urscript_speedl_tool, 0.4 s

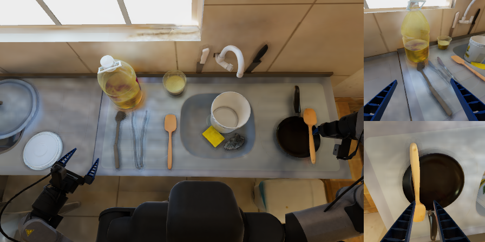R 566 878 215, -7 100 6, -99 -8 11, 36. L -409 817 114, 37 27 89, 92 1 -39, 101. Camera 999, -3 95 30, 100 3 0

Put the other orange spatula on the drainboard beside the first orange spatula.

speedl(in_tool([-0.006, -0.035, 0.021, 0.04, -0.01, 0.04]), a=5) # right
rq_move(160) # right
speedl(in_tool([0.000, 0.000, 0.000, 0.00, 0.00, 0.00]), a=5) # left
rq_move(0) # left
